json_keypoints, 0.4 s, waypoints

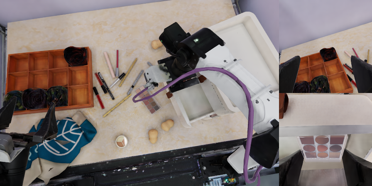R 348 -186 147, 4 2 -100, 98 19 4, 66. L 276 263 318, 94 -30 13, -29 -95 -15, 89. Camera 157 6 764, 23 -4 -97, -16 -99 0
{"right": {"points": [343.8, -187.5, 266.9, 306.2, -193.7, 145.3, 390.3, -177.5, 148.7]}, "left": {"points": [163.0, 299.2, 301.9, 260.7, 211.0, 309.6, 291.8, 314.3, 325.6]}}

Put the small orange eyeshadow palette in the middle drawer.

{"right": {"points": [351.6, -181.4, 239.1, 299.3, -190.8, 120.1, 399.0, -172.5, 118.1]}, "left": {"points": [163.1, 299.2, 302.1, 260.7, 211.0, 309.8, 291.8, 314.3, 325.9]}}
